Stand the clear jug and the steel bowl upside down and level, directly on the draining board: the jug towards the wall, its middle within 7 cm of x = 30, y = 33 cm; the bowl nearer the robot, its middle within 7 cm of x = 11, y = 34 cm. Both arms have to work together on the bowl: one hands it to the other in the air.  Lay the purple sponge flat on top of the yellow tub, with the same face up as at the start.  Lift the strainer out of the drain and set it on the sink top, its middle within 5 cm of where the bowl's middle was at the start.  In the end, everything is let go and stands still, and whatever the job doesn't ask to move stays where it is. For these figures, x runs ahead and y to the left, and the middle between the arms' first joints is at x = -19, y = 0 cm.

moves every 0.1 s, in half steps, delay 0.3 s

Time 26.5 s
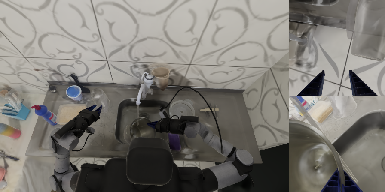C561 R507750334414541530549550572004e614709269 L433727356539550577408527529041e393743259

R491502504 L508494479490504494500
R487502502500498500497 L508494479490504494500
R486502503 L509494475487504494500
R486502503499498502497 L511494474487504494500
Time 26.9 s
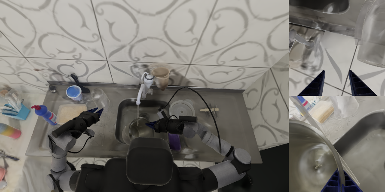C561 R504750334413540529548550572004e613710271 L436726351544555571411535529040e390740261

R489502503 L510494476488504493500
R492502502 L507494481490504494500
R489502503 L505494480490504494500e479474492
R486500503 L510494476488504493500e477470488
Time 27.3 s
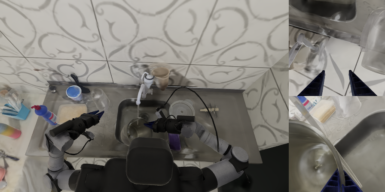C561 R502751334413540528546551572004e612712273 L438726346549559564414542528040e388737262

R486500503501498503496 L510496473485504493500
R486502503 L510494473485506493500
R491502504 L505496480489504495500
R491502504 L507494481492502495500e485478491
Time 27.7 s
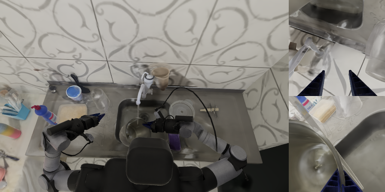C561 R499752334412540527546551573004e611713274 L440725341554562557417548527040e384733261

R488500504502498501496 L511494474488504493500e482474487
R486500503 L510496473485504493500
R487502502 L509496475485504493500
R489502503 L508496479489504495500
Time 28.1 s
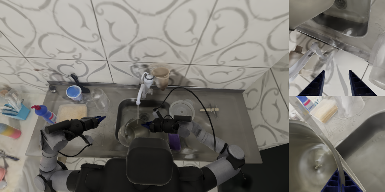C561 R497753335412539526545552573004e610715276 L442724336559564550420554525040e382729261

R489500503499498502496 L508494479490504494500
R486498503 L510494476488506493500e489478488
R486500503 L511494474488506493500e485474486
R486500503 L510496473487504494500
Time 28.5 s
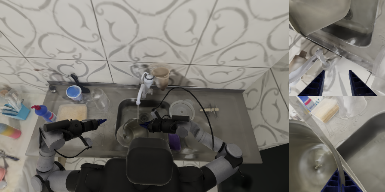C561 R495753335411539525544552573004e608716278 L444723331563565541423560522040e380726260

R489500503 L508496479489502495500
R489498503501498503497 L505496480489504495500
R489500503 L508496476488504493500
R491500504 L508494479490504494500e493484489
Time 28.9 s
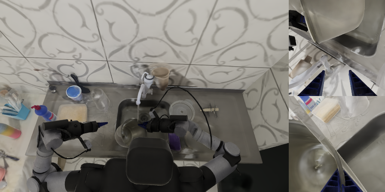C561 R492754335411539524543552573004e607718279 L447722326568566533427566519040e378723258

R491500504 L507496481492504495500e490480486
R491498504 L506498483490502496500
R491498504 L508496484490502496500
R493498503 L505496489495502497500
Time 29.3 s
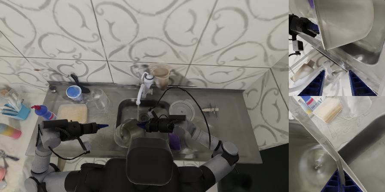C561 R490754335411538523542553574004e605719280 L449721321571565526431570516040e377721258

R493498503499498502497 L505498489495502497500
R493498503 L506498487493502496500
R495496504 L505498489493502496500e495486490
R495496504 L504498490495502497500e493484489
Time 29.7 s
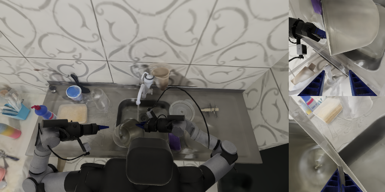C561 R488754335410538523542553574004e604719282 L450721318573565522432573513040e376719257

R496498502 L503498492497502498500
R496498502 L503498492497502498500
R496498502 L503498492
R496498502 L504500490497502498500
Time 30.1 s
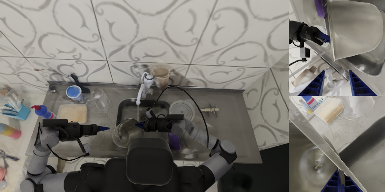C561 R487754335410538522541554574004e604720282 L451720316575563518434575511040e376717255

R496498502 L504498490
R496498502 L503498492497502498500e495488492
R495498504 L503498492495502497500e495486492
R495498504 L501500494
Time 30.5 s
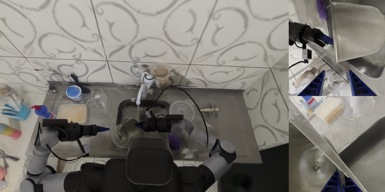C561 R487754335410538522541554574004e603720283 L451720315576563516435576510040e376717255

R496498502 L504498493497502498500
R498498503 L505498492
R496496502 L503498492497502498500
R496496502501498503496 L503498492
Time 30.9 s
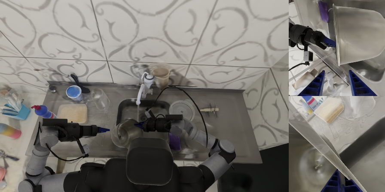C561 R486755335410538522541554574004e603720283 L452720314577562514437577508040e375715254

R496498502 L503498495497500498500
L503500495e497490493
Le497490493
hold
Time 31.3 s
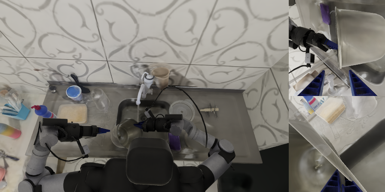C561 R485754335410537521540554574004e602721284 L452719312578562512437578507040e375715254

hold
hold
hold
hold
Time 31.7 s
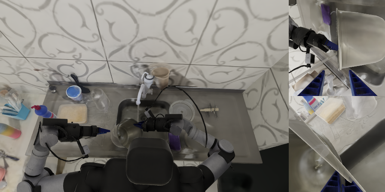C561 R485755335410537521540554574004e602721284 L452720312578561512438578506040e375714253

hold
L507508504
L515516507497500501500
L516520505
L514518504
L513516506496500500500
L510510504e497488501
L507510504
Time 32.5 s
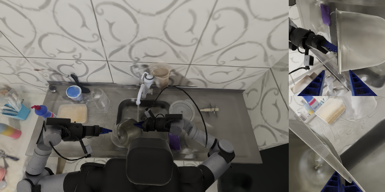C561 R485754335410537521540554574004e602721283 L455722313578561511438578506040e375714254

L507512504
L510514504
L508512503
L508510503497500501500
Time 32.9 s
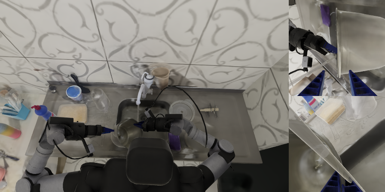C561 R485754335410537521540554574004e602721283 L457724314578561510438578505040e374712254

L508508503
L505508503
L505508503
L505508503
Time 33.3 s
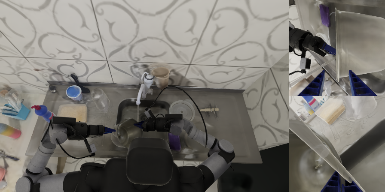C561 R485754335410537521540554574004e602721283 L459726314578561509438578504040e374712254

L506506501498500499500
L503506502e497488501
L503506502e496488500
L502506501
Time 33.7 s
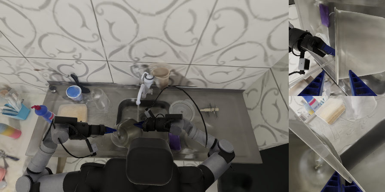C561 R485754335410537521540554574004e602721283 L460727315578561509438579504040e374712255

L503504499
L504506500
L504508500
L504506500
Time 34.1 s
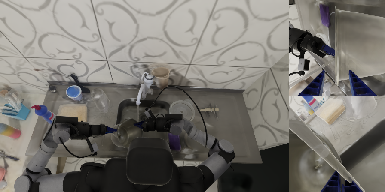C561 R485754335410537521540554574004e602721283 L461728315579561509439579503040e374711255

L504506500
L506506501
L504504500
L502502501499500502460
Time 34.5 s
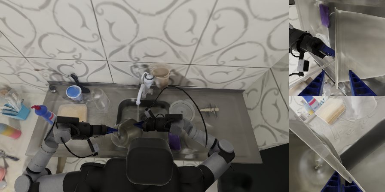C561 R485754335410537521540554574004e602721283 L462729315579561509439579503040e374711255

L500502500499500502460
L499502502498500499475
L499502502498500499494
hold
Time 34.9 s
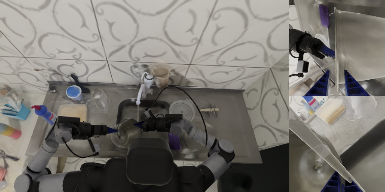C561 R485754335410537521540554574004e602721283 L462729315578561508438578503016e374710255

hold
hold
hold
hold
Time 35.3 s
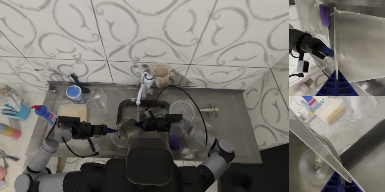C561 R485754336410537521540554574004e602721283 L462729315579561508439579503002e374710256

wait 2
R501500498500500500533
R501500498500500500533
R501502498499500497524 L502496501
R503504499499500497505 L503494502
R501504498 L502496501
R503504499
hold
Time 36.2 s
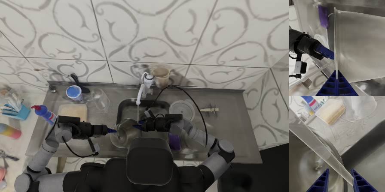C561 R485754336410537522540554574036e602721284 L462730315578562508438578503002e374710256

R513498498
R522492495
R525488494
R525488494
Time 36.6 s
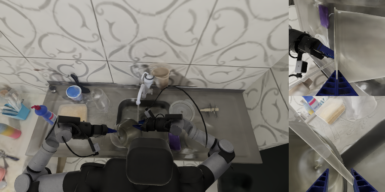C561 R486754335410537521540554574036e603721283 L462730315578562508438579503002e374710256

R522490495
R523490493
R523488493
R525488494
